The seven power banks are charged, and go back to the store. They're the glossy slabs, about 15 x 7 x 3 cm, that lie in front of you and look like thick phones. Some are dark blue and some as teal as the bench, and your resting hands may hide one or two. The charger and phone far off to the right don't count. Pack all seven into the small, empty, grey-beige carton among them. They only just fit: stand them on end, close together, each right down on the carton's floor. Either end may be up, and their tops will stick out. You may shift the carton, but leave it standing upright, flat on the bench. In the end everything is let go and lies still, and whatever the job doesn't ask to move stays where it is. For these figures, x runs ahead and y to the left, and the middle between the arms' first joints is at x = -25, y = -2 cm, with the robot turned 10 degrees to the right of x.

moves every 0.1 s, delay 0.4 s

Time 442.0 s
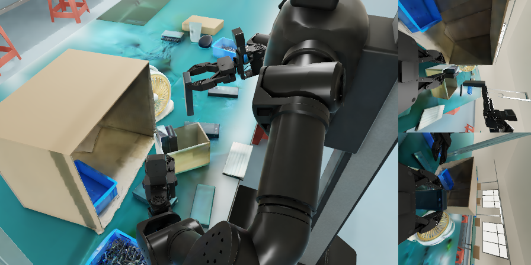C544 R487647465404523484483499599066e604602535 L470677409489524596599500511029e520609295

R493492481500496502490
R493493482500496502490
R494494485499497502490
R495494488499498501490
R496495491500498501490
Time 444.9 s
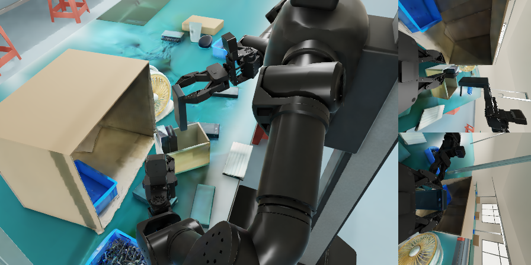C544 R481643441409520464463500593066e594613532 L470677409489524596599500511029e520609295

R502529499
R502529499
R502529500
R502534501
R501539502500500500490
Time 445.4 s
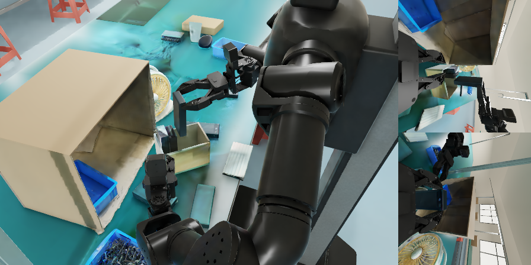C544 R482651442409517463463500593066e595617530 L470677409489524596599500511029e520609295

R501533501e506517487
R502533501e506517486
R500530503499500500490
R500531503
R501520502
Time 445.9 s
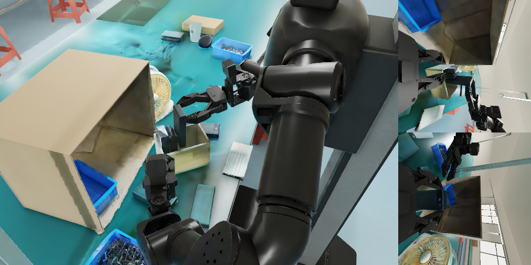C544 R481666442409517463462499593066e595623526 L470677409489524596599500511029e520609295

R502516500
R501515499499500500490
R501517500
R501514500
R501509500
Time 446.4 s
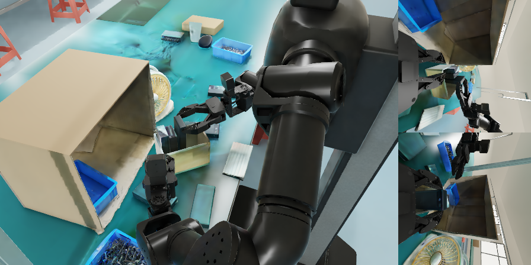C544 R481677443409516463462500593066e596629521 L470677409489524596599500511029e520609295

R501508499
R501508499
R501509500
R501507500
R501507500
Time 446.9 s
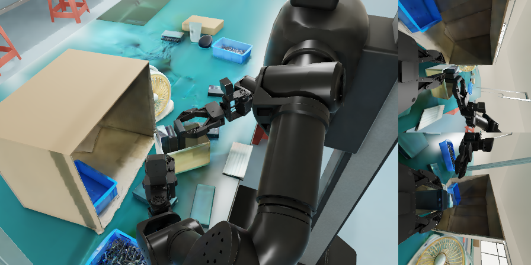C544 R480682443409515463462500593066e595631518 L470677409489524596599500511030e520609295

R501507500
R501506500
R501506500
R502505501
R502504501
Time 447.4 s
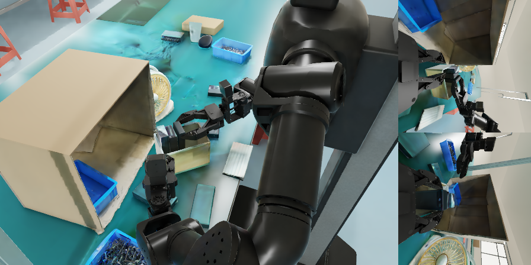C544 R480684443409515462462500593066e594632517 L470677409489524596599500511030e520609295

R502503501
R502503501
R502503501
R502503500
R501502500
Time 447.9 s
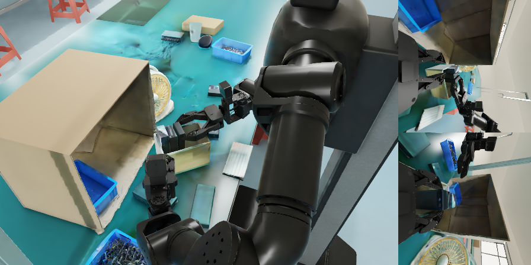C544 R480685443409515462462500592066e594633517 L470677409489524596599500511030e520609295

hold
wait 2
R500501500501500500514
R500501500501500500511
R500501500500500500509
hold
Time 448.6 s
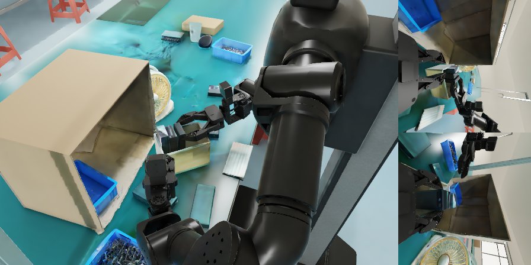C544 R480686443409516462462501593066e594633517 L470677409489524596599500511030e520609295

hold
hold
hold
R502494500
R504487501
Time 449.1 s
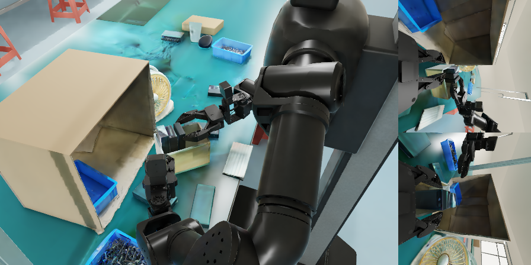C544 R480686444409515463462500593076e594632517 L470677409489524596599500511030e520609295

R508474505
R511465507
R509475505501496498506
R506491503503491495506
R503498504505487493505
R503497504505485493500
R503496507506485493500e499479514
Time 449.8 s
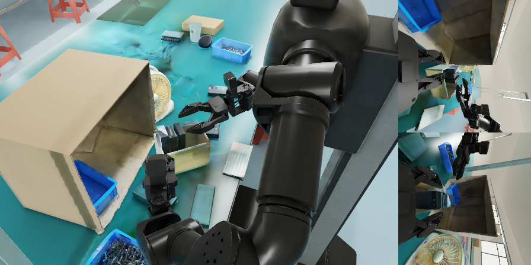C544 R483677445409516463462500593076e597627522 L470677409489524596599500511030e520609295

R504498508507485493500
R504498509507486494500
R506499509508485494500
R508500510509485494500
R508499512509485495500
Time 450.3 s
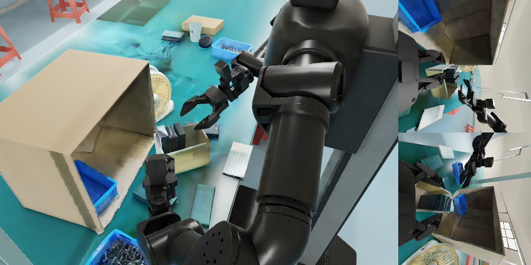C544 R488677445426534442439501579082e597615530 L470677409489524596599500511030e520609295

R510500513509485495500
R510501515509485495500
R511503517510485496500
R511504517511486497500
R512504516511486497500
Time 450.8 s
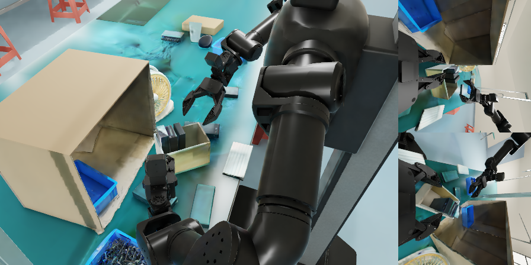C544 R494679449451551430419501558082e594608534 L470677409489524596599500511030e520609295

R512504514510485497500
R511505513510484497500
R510506513511485498500
R509506512511485499500e490504498
R510506511510484499500e490505498
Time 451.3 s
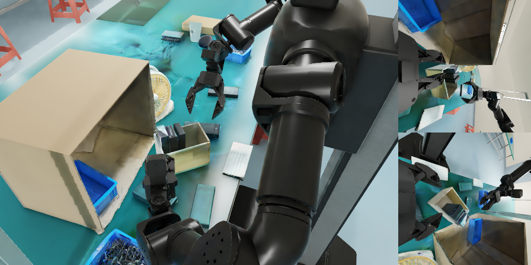C544 R502681456476567430406500533082e589604536 L470677409489524596599500511030e520609295

R508506509510485500500
R507506510511485501500
R508506508510484501500
R507506507510484502500
R506508508510485502500
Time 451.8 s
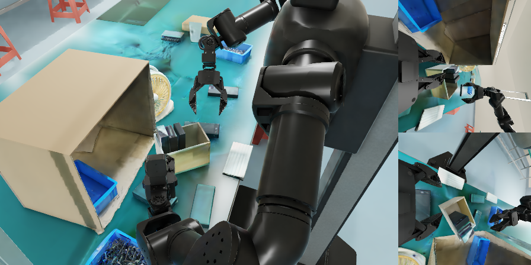C544 R509685463498581441400501504082e584604536 L470677409489524596599500511030e520609295

R506507507510484502500
R505507506510484503500
R504507506510484504500
R505507505509484505500
R504507505509484505500
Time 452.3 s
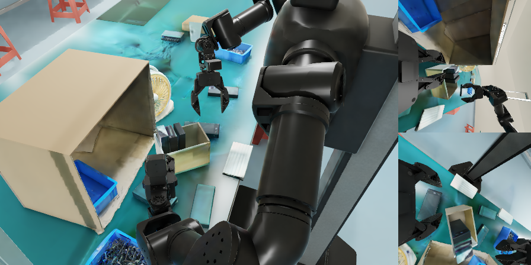C544 R513689467510591459403500476082e578605535 L470677409489524596599500511030e520609295

R504507505509484505500
R503507504509484506500e497506497
R504508504508484506500e500506497
R504508502507484506500
R504508504507484507500
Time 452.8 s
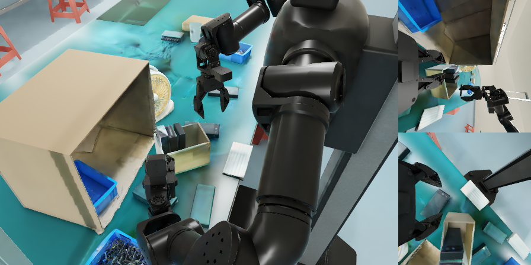C544 R514693472512597480414500449082e573605534 L470677409489524596599500511030e520609295

R503507503507483507500
R503507504507484508500
R503507505506484508500
R505508505505484508500
R503508506505485509500
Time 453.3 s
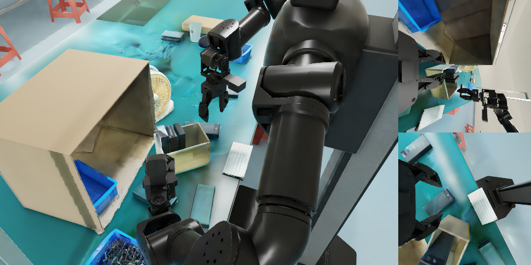C544 R515697474503600497433500426082e573607533 L470677409489524596599500511030e520609295

R504508504505484509500
R506508504504484509500
R505509503503484509500
R505509503503485509500
R505508502502489506500
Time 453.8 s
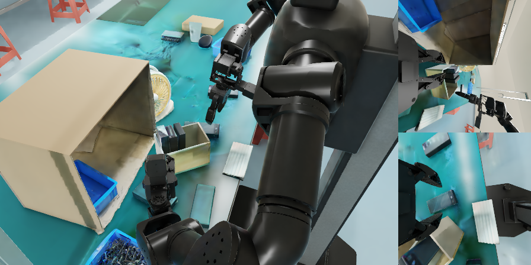C544 R515701477485599507457500410082e576606534 L470677409489524596599500511030e520609295

R506508501500493503500
R502506501500495503500
R503506502501496502500
R503506501501496502500
R502507502500495503500
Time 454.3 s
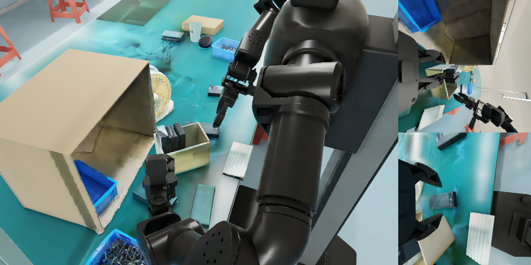C544 R516705478468595506481500402082e582604536 L470677409489524596599500511030e520609295

R503506502500496502500
R504503503
R502501501
hold
hold
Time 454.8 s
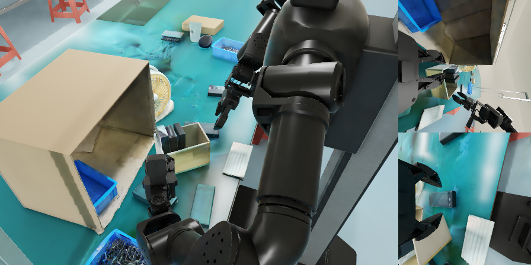C544 R516707478462593504489500401082e584604536 L470677409489524596599500511030e520609295

R502509499
R502518498
R502521497
R501519499
R501515500
R501512499
R500509499
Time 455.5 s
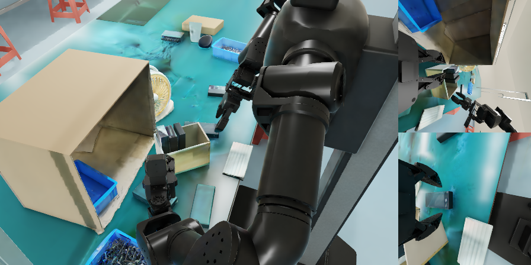C544 R517712479462593504490500401082e584606535 L470677409489524596599500511030e520609295

R500507499
R500504499
R500502498
R500501499500500500464
R500500499500500500464
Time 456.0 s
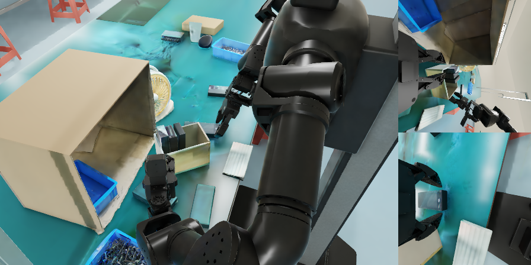C544 R517718479463593504490500401082e583609534 L470677409489524596599500511030e520609295

R499500499500500500471
R499500500500500500481
R499500500500500500481
R499500500500500500481
R500494499500501494490
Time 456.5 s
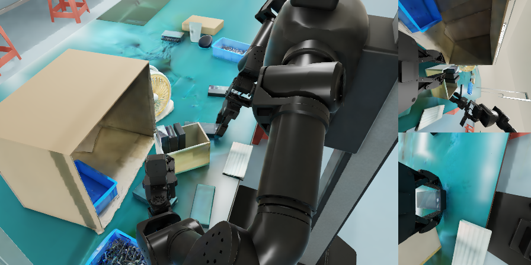C544 R517719478463593504490500400066e582609533 L470677409489524596599500511030e520609295

R500488498499502489490
R498481494498505486490
R497478491498508485490
R494478488497509486490
R493480487496511487490
R493481486496512488490
R494482486496513489490
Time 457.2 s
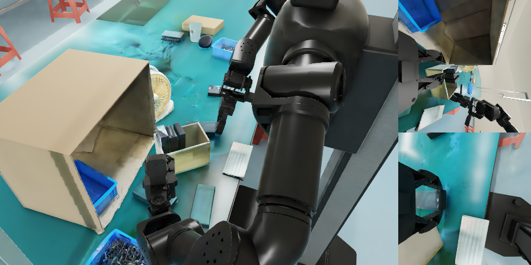C544 R519714477481598504484500401066e576608533 L470677409489524596599500511030e520609295

R495483487495513489490e490505494
R495483488495513489490e492506494
R495484489494514489490
R495485489493514490490
R496485493493513490490
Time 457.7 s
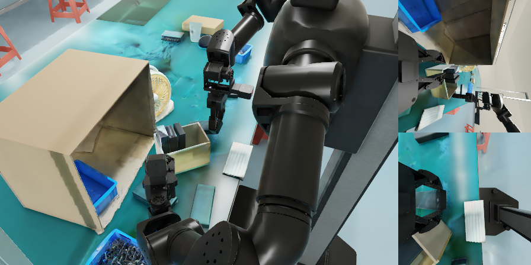C544 R519706470507600498462500407066e566608530 L470677409489524596599500511030e520609295

R496485495492513489490
R495485497491513489490
R495486498491513490490
R494488498492515493490
R493490498493516494490
